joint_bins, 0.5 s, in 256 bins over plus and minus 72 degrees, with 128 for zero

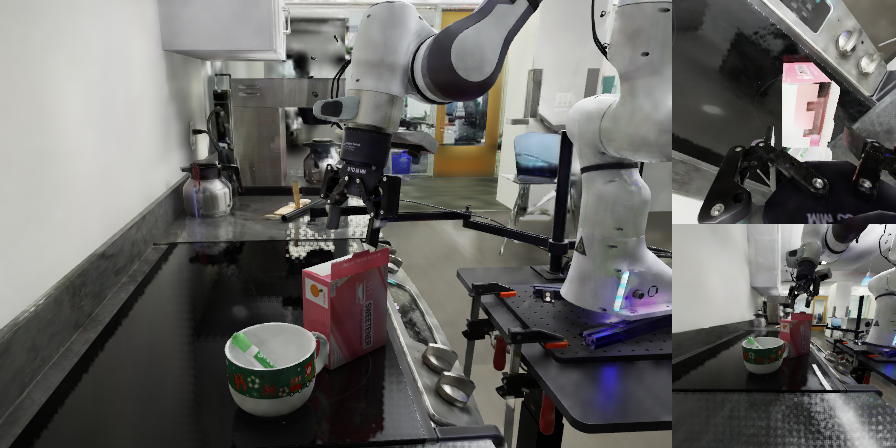R joints 6 -4 6 -141 10 149 -33, 506 116 192, 17 12 -98, -59 81 0, 88. Camera 581 823 424, -7 -96 -29, -100 7 0

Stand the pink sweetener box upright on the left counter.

128 136 129 128 128 136 128 254
